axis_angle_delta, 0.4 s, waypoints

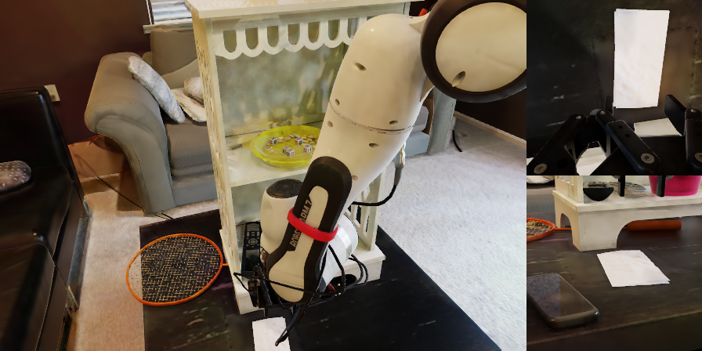R 561 196 121, 8 -1 -100, 48 88 3, 60. Camera 126 532 798, 71 -50 -51, -59 -80 -4

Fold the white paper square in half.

position: -1.9 -0.5 0.7; rotation: -0.33 0.67 0.66 2.6; gripper: 6.0
